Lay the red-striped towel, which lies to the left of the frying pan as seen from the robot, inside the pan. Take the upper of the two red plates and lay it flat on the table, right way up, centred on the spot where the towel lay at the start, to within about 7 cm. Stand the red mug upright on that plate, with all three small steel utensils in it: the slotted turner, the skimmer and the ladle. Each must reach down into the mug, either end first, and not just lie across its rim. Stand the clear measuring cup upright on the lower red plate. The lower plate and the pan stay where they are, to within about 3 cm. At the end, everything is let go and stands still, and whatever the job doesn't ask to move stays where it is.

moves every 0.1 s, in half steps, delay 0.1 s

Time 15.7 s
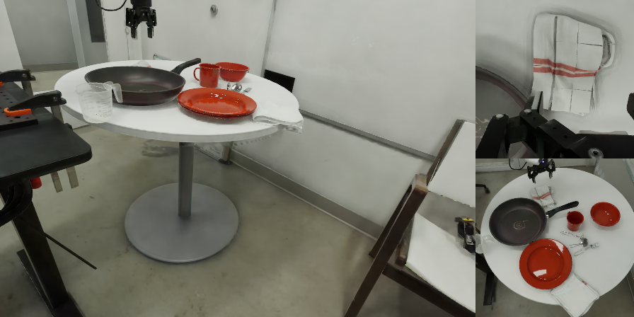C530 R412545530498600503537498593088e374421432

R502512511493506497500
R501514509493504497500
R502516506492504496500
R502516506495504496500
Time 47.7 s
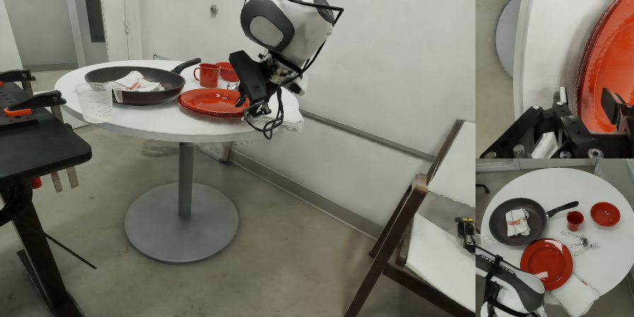C530 R512570434465582545453443567041e433456384

R500506507502506496500
R502504506502506496500
R503502505502506496500
R503502505502506496500
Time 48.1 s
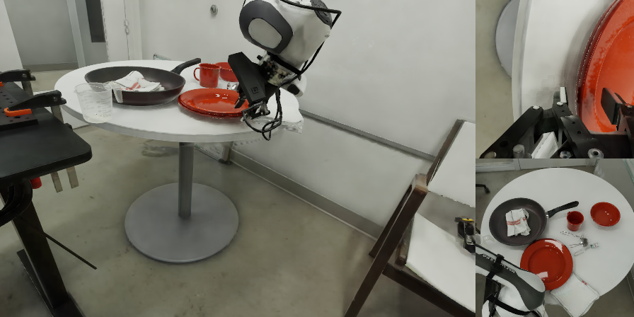C530 R512571434466582545452443567041e433456385

R501500504503506498500
R497498502
R496494501
R497492499
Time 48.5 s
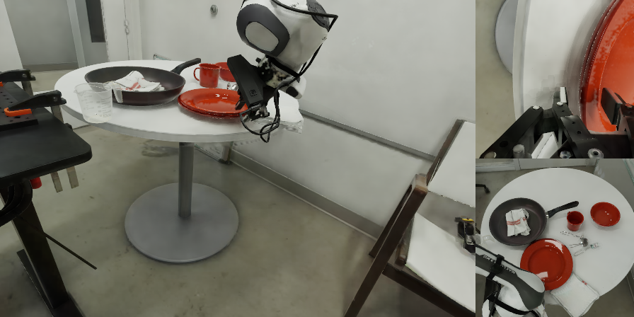C530 R512572435468582547454443568041e433455385

R497490499
R499492498
R499496498
hold
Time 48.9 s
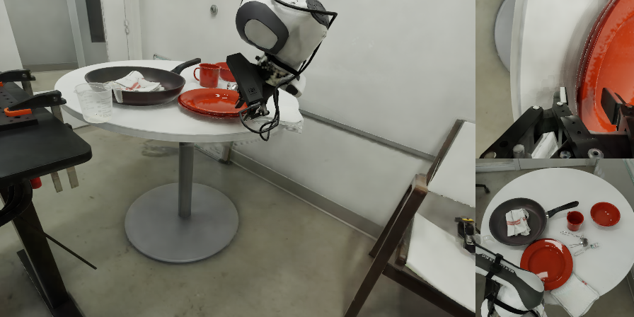C530 R512571435468582547454443568041e433454385

hold
hold
R502502499500500500460
R502502499500500500460
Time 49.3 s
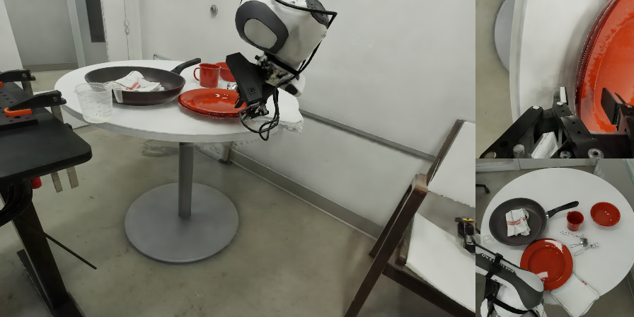C530 R512571435468582547454443568038e432454385

R502502499500500500463
R502502499500500500473
R502502499500500500483
R502502499500500500485
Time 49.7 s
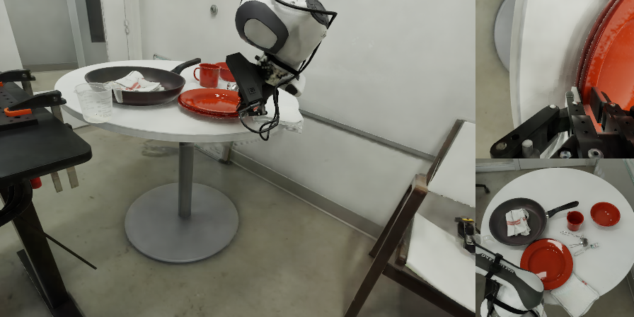C530 R512571435468582547453443568016e432454384

R502502499500500500485
R502502499500500500485
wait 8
R502490499
R503478498
R504464495
R506450494
R503438493
R497430495
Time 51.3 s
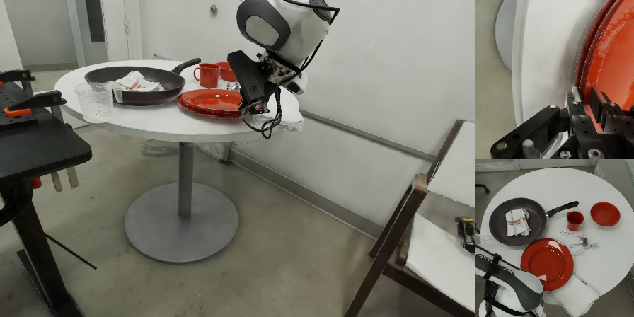C530 R514569434469582548453443568015e432453384

R491420497
R484414498
R477408501497500507488
R473406503496500508489
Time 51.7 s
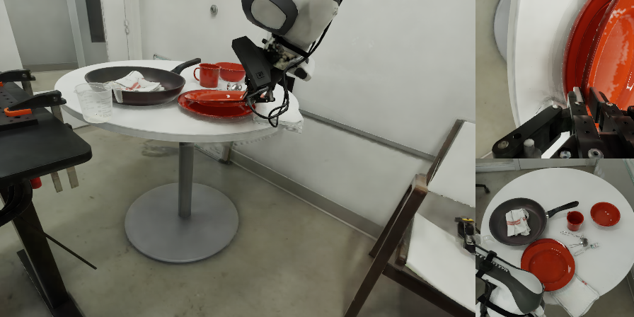C530 R516560435470582549452443566011e431448383

R468402507496500508490
R465400509494502506492
R462396511494502506493
R457394515494500506493
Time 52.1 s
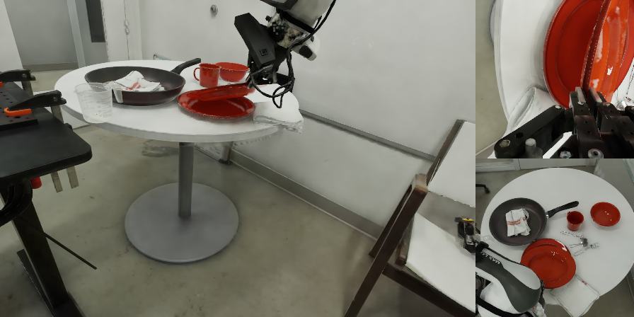C530 R515546436470582549452443566006e429440383

R458392516494500506495
R460394515493500507495
R459406511494502509500
R461418507494500509496
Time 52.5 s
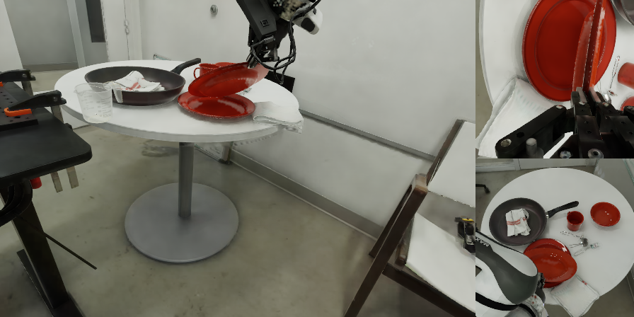C530 R514533439470582549452443566005e425432383

R465442502493500507496
R468462500494500506496
R470476498494500506496
R472480497494500506496
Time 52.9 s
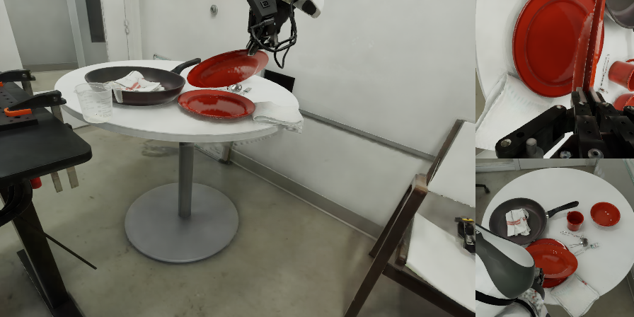C530 R512529439470582549452442566005e424429383

R474480498494500506496
R477478498494500506496
R480478499494500506496
R484484498
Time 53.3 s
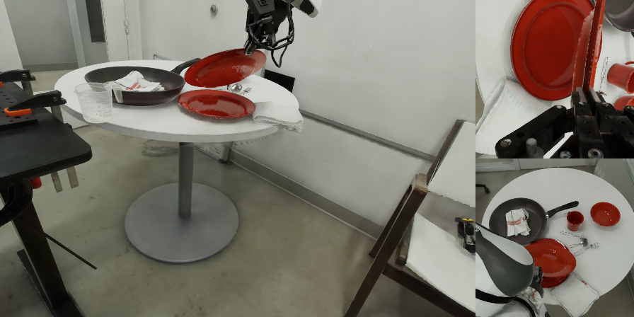C530 R511528439469582548453442567005e423428383

R492492498
R498500497
R501504497
R503506498
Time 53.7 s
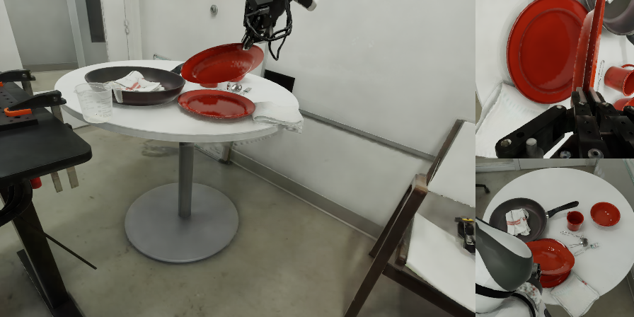C530 R509526439467582547454443568005e422426384

R503504501
R504504502
R504502502
R504502502
R504502502
R504502502
R504502502
R500484507
R497464514502502499496
R484434540501518497496
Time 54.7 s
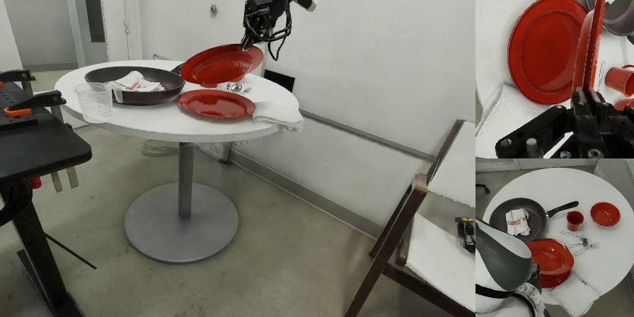C530 R509526439467582547454443568005e421425384

R472406565500532500496
R449390600501554497496
R431388624501568497496
R408402635501578497496
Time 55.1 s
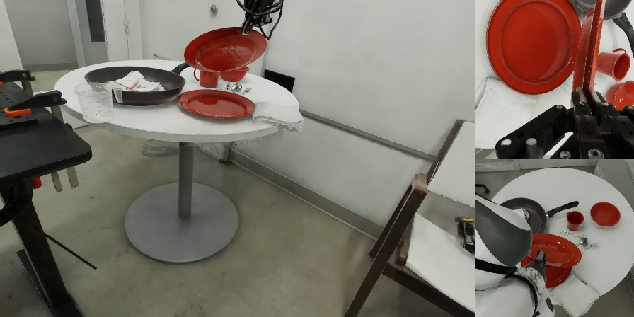C530 R507513452477582552467443576005e413416387

R390418634501582497496
R377442629502582499496
R370460622502580499496
R364478613502574499496
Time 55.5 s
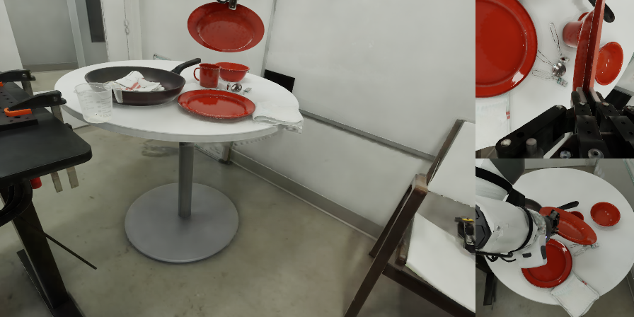C530 R495503474496582557494443582005e398404392

R364490606503568498496
R365500601503560498496
R366506598505554497496
R367508592505546497496
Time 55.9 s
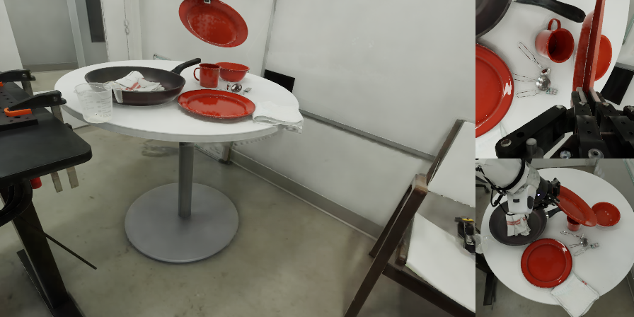C530 R475502495513582556520443580005e385398396

R366508591506538494496
R365508586506528494496
R364508584506520494496
R364510577504514492496
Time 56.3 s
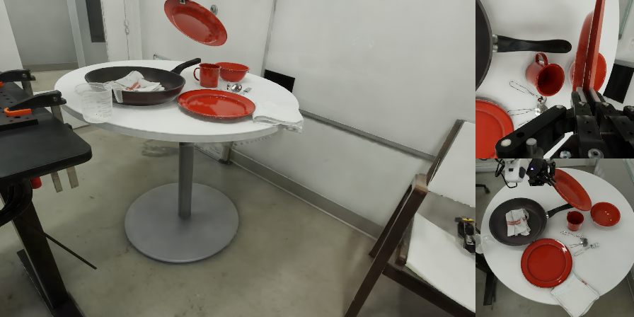C530 R449506513522581554534442574005e375398403

R363514576504510492496
R360526568503508493496
R357534563501506494496
R362548550499510496496
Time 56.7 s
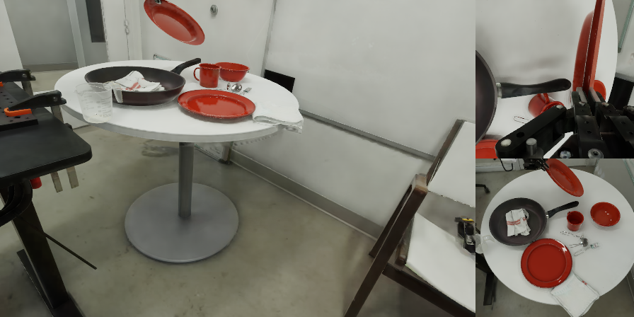C530 R428509524523582553536442574005e366399409

R368558541498512497496
R388568527495516496496
R406574518495516496496
R442576510495514496496
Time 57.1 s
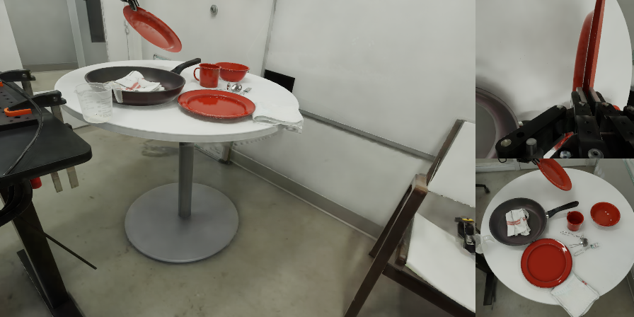C530 R403520529524585547542447574005e351403417

R472578505498510497496
R496574498502508496496
R507570496504506495496
R501570487507504496496
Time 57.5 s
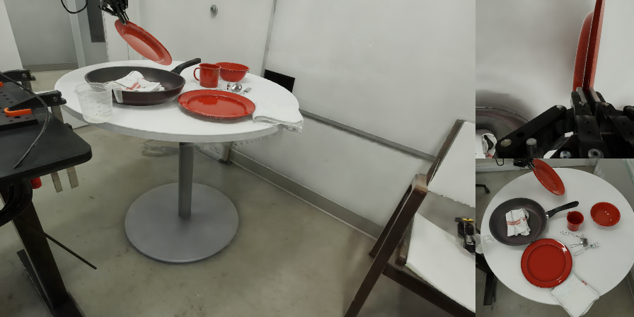C530 R397531528526587543544450575005e345407422

R493570478508502497496
R487574473508502497496
R484580462506502498496
R485588460
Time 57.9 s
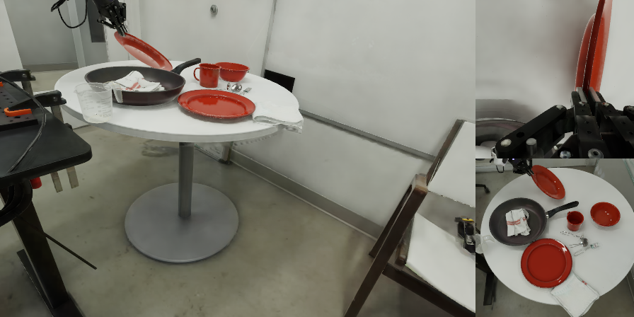C530 R396541525527586544544448574005e346412427

R483598456
R486604458
R489606462
R493598468
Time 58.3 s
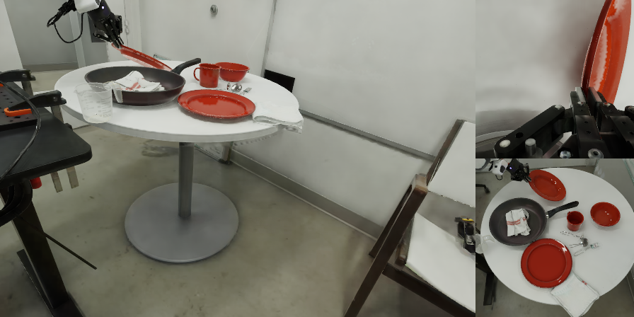C530 R393552521528585545543447573008e349417432

R495592475
R497584481
R499578488
R500576493
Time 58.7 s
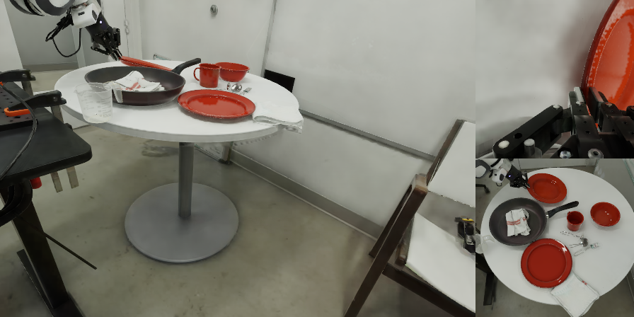C530 R392562518529585545544447573010e351423437

R501574494
R501566494
R499560496
R499544496
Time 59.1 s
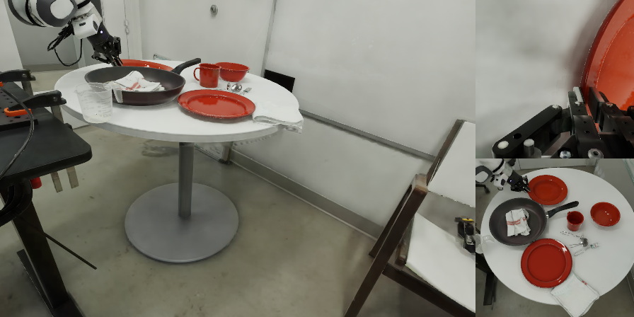C530 R392571517529585544544447573012e352429440

R498532497
R498524497
R498520497
R498518497
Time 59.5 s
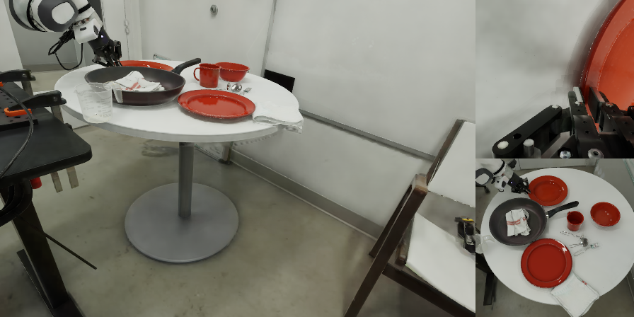C530 R392573517529585544544447573012e353431442

R498516497
R499516496
R499512496
R499510496
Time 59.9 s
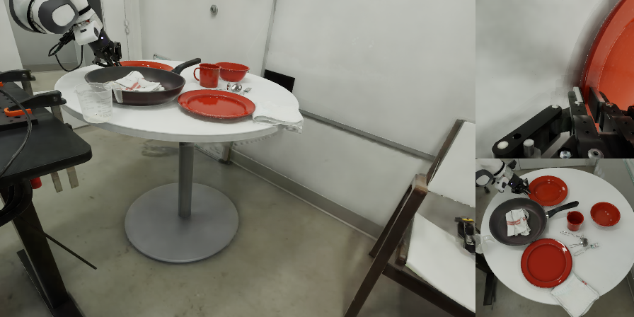C530 R392574517528584545544447572012e354432442

R499508496
R499508496
R499508496
R499508496
R499508496
R499508496
R499508496
R499508496
R499508496
R499508496498500501517
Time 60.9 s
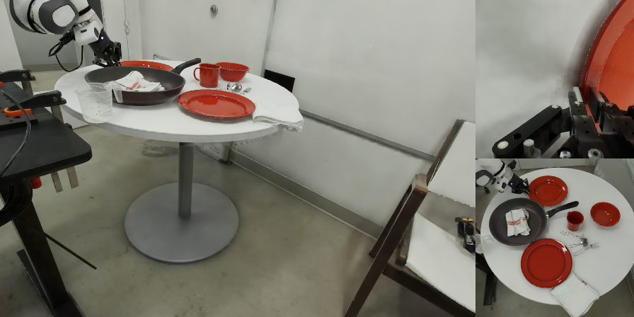C530 R392574517528584546544446572012e354432442

R498508494498500501517
R498506494498500501517
R498504494498500501513
hold
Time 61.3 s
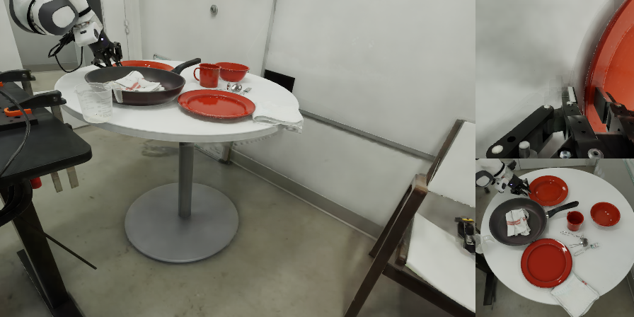C530 R391575516528585545544447572029e355433442

R500494500
R499492498
R499492498
R497486495e486486493
R494480492e483480490
R492462484
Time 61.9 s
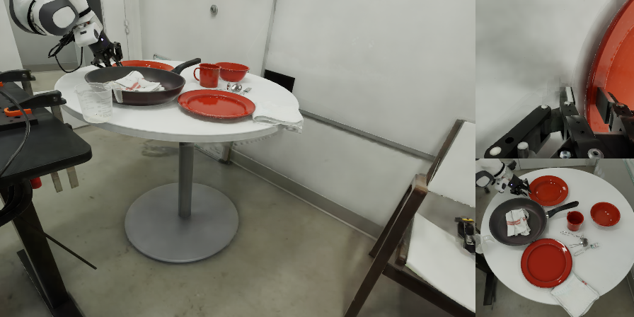C530 R391575517527585545545447572029e355433442

R488444475
R487420470
R487398470496498498500
R517376479486488500500
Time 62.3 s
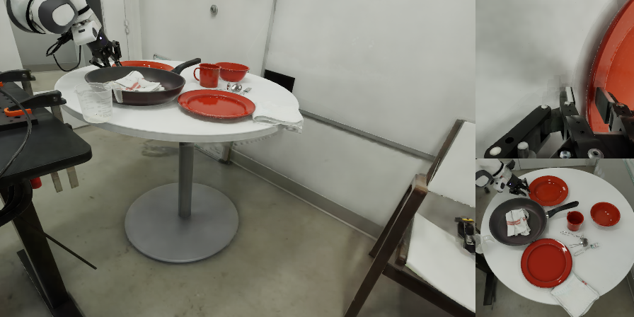C530 R391573515527585545544447572029e354430441

R544364487475478502500
R589356496462462501500
R621354498454450500500
R649368499452442496500
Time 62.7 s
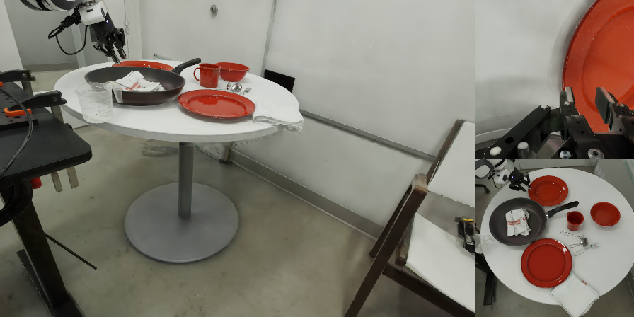C530 R397560515522591536536458583029e357418433

R664384503452436494500
R666406506458430492500
R660426512462424494500
R655438519469420497500
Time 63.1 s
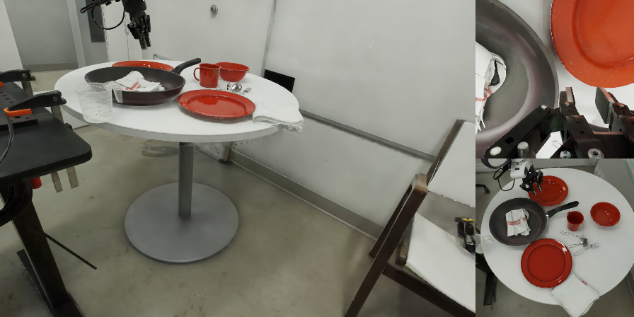C530 R424546513517597518508480598029e370411424

R655446523474418501500
R660458527479416502500
R665468531483416504500
R665484534488420503500
